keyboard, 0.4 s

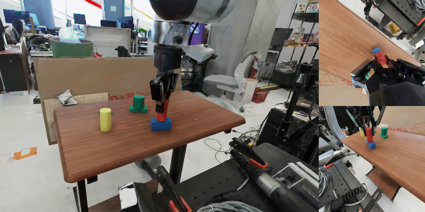R 25 200 456, 0 100 1, -40 0 -92, 30. Camera 274, 3 40 91, 100 -9 0

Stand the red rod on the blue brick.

> z24
